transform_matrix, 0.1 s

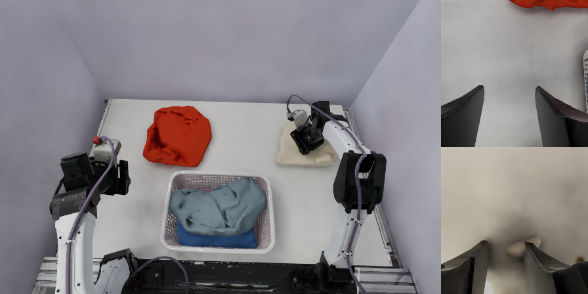R 469 -308 47, 33 12 -94, 58 -81 10, 37. L 248 343 193, 73 -7 -68, -10 -99 0, 57. Camera -89 23 926, 54 1 -84, 3 -100 1
right matrix: 0.742 0.583 0.331 0.469 0.580 -0.806 0.120 -0.308 0.337 0.103 -0.936 0.047; gripper: 0.037
left matrix: 0.677 -0.104 0.729 0.248 -0.073 -0.995 -0.075 0.343 0.733 -0.003 -0.681 0.193; gripper: 0.057

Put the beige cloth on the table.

right matrix: 0.721 0.601 0.344 0.468 0.586 -0.794 0.161 -0.301 0.370 0.085 -0.925 0.057; gripper: 0.000
left matrix: 0.677 -0.104 0.729 0.248 -0.073 -0.995 -0.075 0.343 0.732 -0.003 -0.681 0.193
